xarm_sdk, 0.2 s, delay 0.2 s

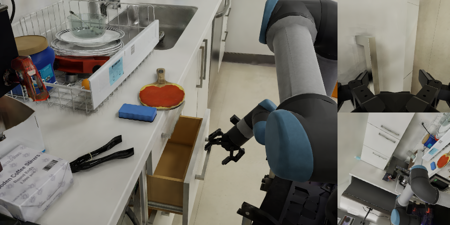R 473 -425 -304, 55 30 -78, -75 -22 -62, 85. Camera 111 563 556, 42 -73 -54, -87 -50 0
arm.set_servo_cartesian([473.0, -425.0, -304.0, -141.2, 6.0, -68.9])
arm.set_gripper_position(850)

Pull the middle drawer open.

arm.set_servo_cartesian([447.1, -433.2, -303.0, -141.5, 6.1, -69.0])
